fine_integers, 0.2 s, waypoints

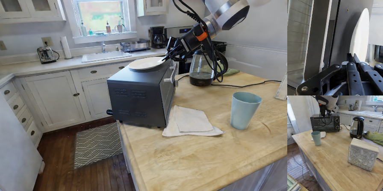R 748 12 236, 53 64 -55, 34 43 83, 3. Camera 300 468 388, 72 -52 -46, -61 -79 -6
74776,1241,23611,8317,23692,12697,343

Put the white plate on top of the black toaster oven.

75068,1615,23201,8328,23552,12990,49
